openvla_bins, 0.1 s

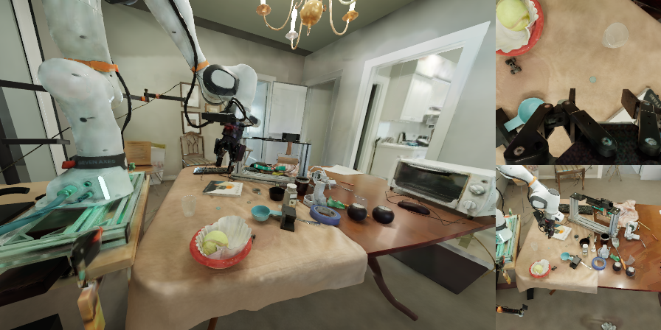R -86 10 565, -25 96 10, -72 -25 65, 66. Camera 323, 6 -97 -24

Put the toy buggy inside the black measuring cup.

139 143 116 129 126 125 181
